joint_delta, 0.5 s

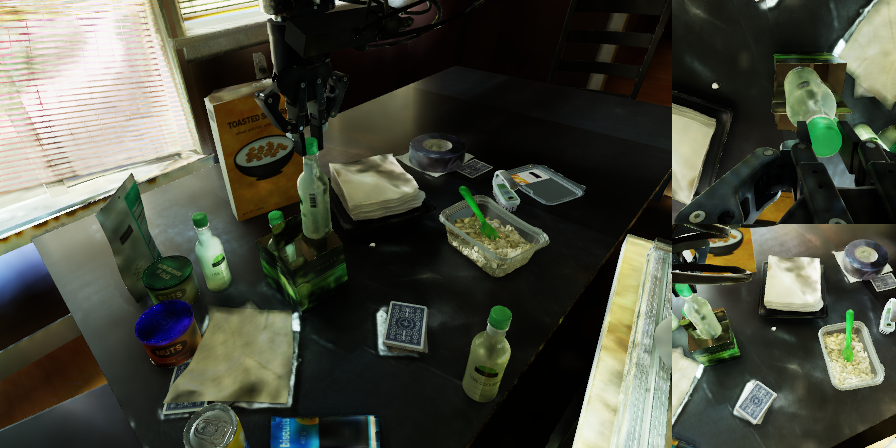R joints -2 7 14 -122 -3 128 30, 550 107 304, 1 0 -100, 29 96 0, 25. Camera 203 501 549, 49 -63 -60, -81 -58 -5

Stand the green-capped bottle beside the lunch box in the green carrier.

R503569497532482532508475
